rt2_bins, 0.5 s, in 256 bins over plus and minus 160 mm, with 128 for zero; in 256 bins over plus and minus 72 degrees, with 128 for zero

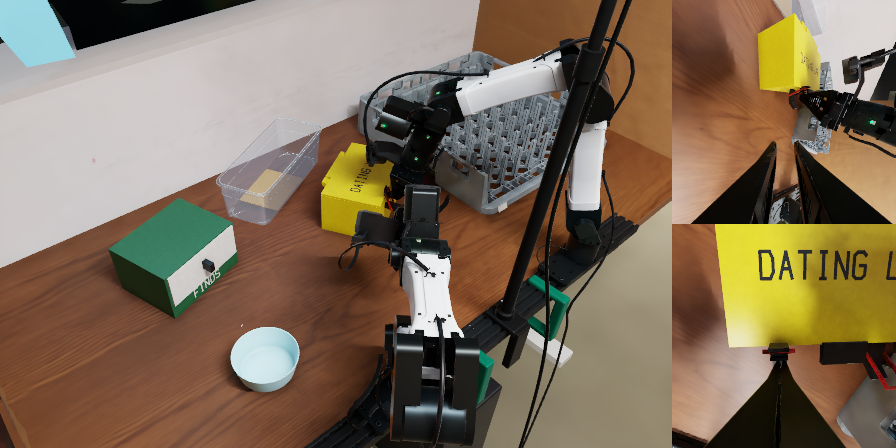R 321 -26 111, 27 12 -95, 49 -87 3, 0. L 195 83 157, 67 -52 -52, 28 -47 84, 17. Camera -356 698 881, 58 -48 -66, -63 -77 0

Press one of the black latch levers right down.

0 108 115 125 144 104 126 255 128 128 128 128 128 128 208
